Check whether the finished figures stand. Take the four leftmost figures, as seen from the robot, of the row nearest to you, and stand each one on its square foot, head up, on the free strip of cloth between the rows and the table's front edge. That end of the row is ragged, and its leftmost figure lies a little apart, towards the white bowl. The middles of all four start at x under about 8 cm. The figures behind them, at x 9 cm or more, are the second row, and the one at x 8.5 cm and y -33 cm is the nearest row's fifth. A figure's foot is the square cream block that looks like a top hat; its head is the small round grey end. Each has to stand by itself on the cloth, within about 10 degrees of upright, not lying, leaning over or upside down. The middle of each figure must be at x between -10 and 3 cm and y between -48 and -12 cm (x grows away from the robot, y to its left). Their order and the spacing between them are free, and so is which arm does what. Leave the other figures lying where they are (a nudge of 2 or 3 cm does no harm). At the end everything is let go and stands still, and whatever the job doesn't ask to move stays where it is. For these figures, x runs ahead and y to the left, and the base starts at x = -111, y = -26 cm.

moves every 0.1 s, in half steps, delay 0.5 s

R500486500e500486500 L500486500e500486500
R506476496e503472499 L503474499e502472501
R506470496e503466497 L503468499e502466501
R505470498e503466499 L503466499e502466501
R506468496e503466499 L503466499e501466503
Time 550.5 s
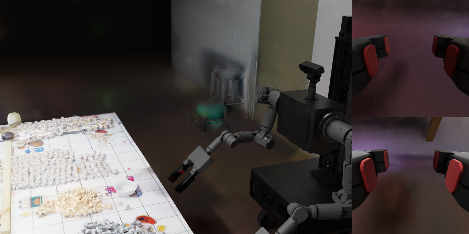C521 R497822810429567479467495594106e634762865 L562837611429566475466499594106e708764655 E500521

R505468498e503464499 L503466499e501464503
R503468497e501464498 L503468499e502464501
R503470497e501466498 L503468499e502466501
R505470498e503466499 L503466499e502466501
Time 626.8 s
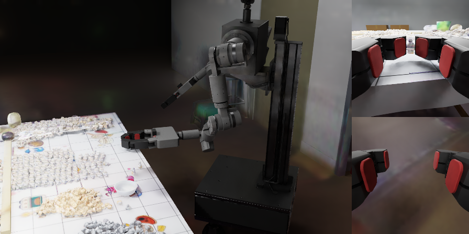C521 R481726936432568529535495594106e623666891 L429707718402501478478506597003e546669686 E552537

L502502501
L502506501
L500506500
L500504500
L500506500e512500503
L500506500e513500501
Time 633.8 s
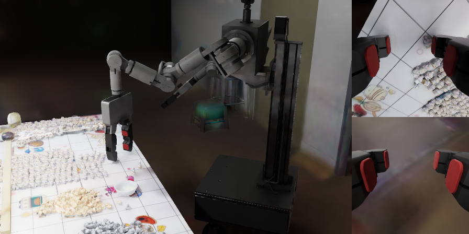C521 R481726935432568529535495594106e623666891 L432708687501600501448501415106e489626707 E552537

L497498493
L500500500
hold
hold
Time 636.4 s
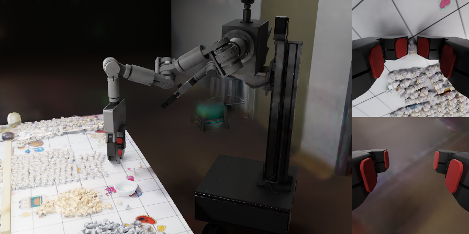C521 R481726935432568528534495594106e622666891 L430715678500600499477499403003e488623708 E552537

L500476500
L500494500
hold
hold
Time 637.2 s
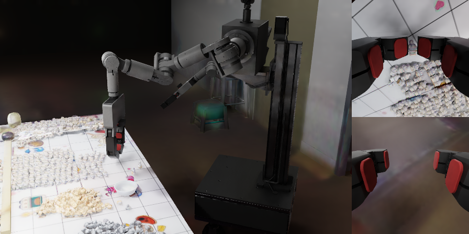C521 R481726935432568528534495594106e622666891 L429708678499600500478499403003e487620710 E552537

L500494500473542498498
L502492501469550497498
L503490502464558494498
L503488502459564494498e555562529
L503486502455568494498e567580517
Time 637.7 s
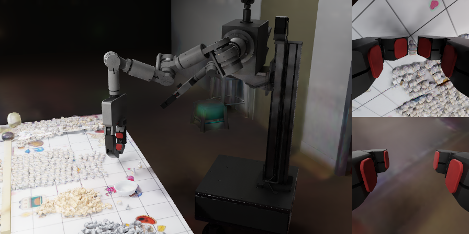C521 R480726935432568528534495594106e622666891 L430708678500599490462491408003e490622714 E552537

L508488502451570492498
L510488503449570492498
L511488502445570495498
L511492502442566495498e597596440
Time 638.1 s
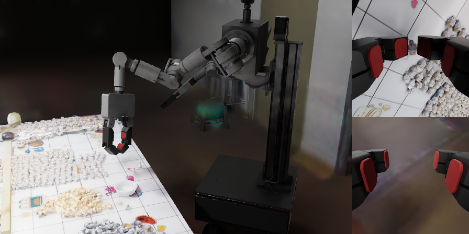C521 R480726935432568528534495594106e622666891 L429705678492593465428470438003e500631722 E552537

L511494502440564494498e586588405
L511500497439560496498
L513502498439556501498
L509504501442552503498e568538387
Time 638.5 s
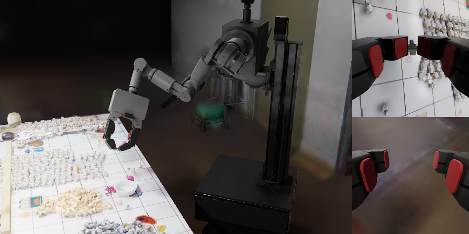C521 R481726935432568528534495594106e622666891 L430701679470575441408461498003e518649721 E552537

L509508501445546507498e549522387
L507512500450538510498
L503516502456534511498
L503520499463528511498
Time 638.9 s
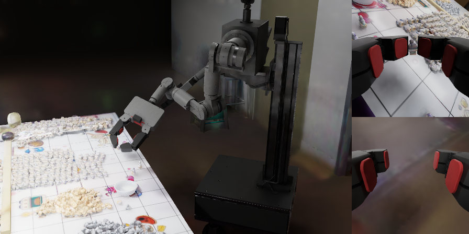C521 R481726936432568529535495594106e623666891 L431700681441546433419474553003e536665705 E552537

L503520499470522510498
L502518501480516509498
L500518500488510509498
L499512502494506506498
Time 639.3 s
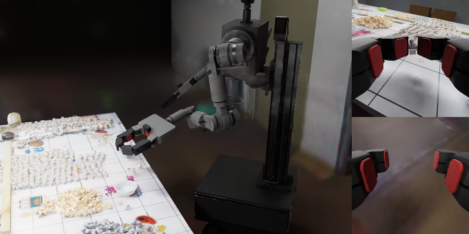C521 R481726936432568529535495594106e623666891 L432703681420517442441496580003e546669686 E552537

L499506502
hold
hold
hold
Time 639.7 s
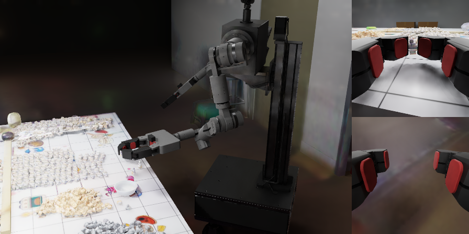C521 R481726936432568529535495594106e623666891 L433707681413502451451506587003e547669681 E552537

hold
L500504500
L500508500
L500506500
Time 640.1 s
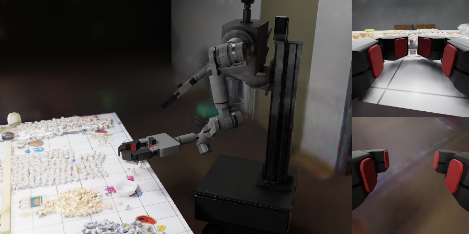C521 R481726936432568529535495594106e623666891 L433708681412501452452506588003e547669681 E552537

L500504500
L500506500
L500506500
L500506500
L500508500
L500506500
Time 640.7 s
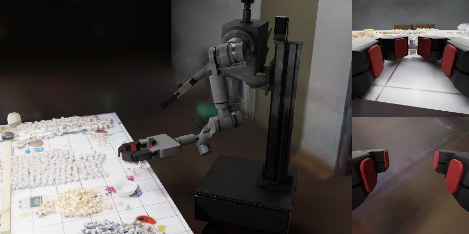C521 R481726936432568529535495594106e623666891 L433709681412501452452506588003e547669682 E552537

L500500500
hold
hold
hold
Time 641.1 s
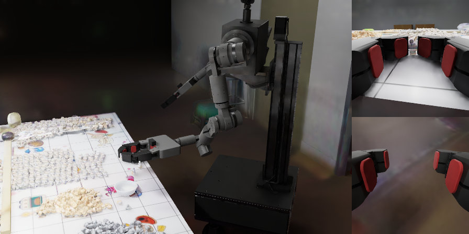C521 R481726936432568529535495594106e623666891 L433710682412501452453506588003e547669683 E552537

L500502500500500500525
L500500500500500500525
L500498500500500500540
L502498501500500500540
L507494504500500500537
L510488506500500500540
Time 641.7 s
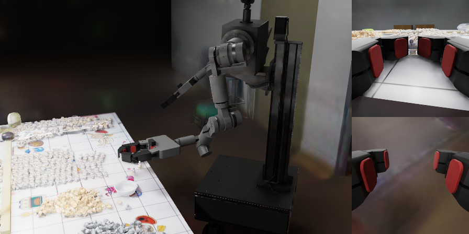C521 R481726936432568529535495594106e623666891 L432710682412501453453506588014e546669683 E552537

L515480507500500500527
L515474509500500500528
L522462511500500500505
L528452515
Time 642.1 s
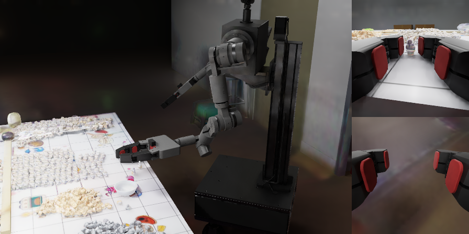C521 R481726936432568529535495594106e623666891 L433710682412501452452506588082e547669683 E552537

L528448515
L525448513
L518460509
L514470508
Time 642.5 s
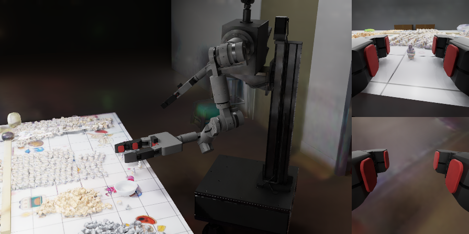C521 R481726936432568529535495594106e623666891 L437705684412502452452506588106e549669681 E552537

L507484504e520500502
L502494501e517500503
hold
hold
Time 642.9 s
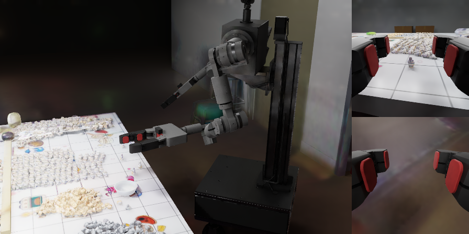C521 R481726936432568529535495594106e623666891 L442694687412501452452506588106e553669679 E552537

hold
hold
hold
hold
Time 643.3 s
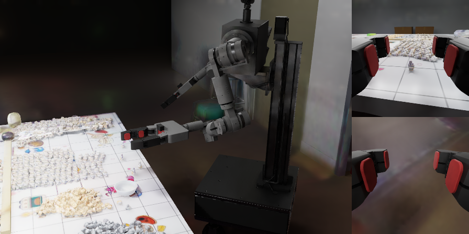C521 R481726936432568529535495594106e623666891 L443692687412501452452506588106e555669678 E552537

hold
hold
hold
hold
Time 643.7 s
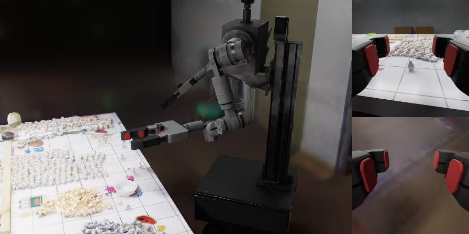C521 R481726936432568529535495594106e623666891 L443692687412501452452506588106e555669678 E552537

hold
hold
hold
hold
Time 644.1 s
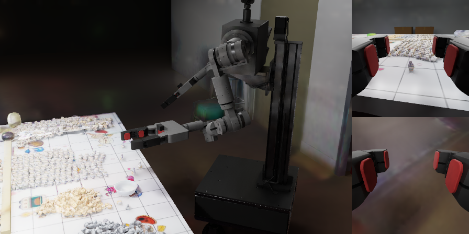C521 R481726936432568529535495594106e623666891 L443692687412501452452506588106e555669678 E552537

done
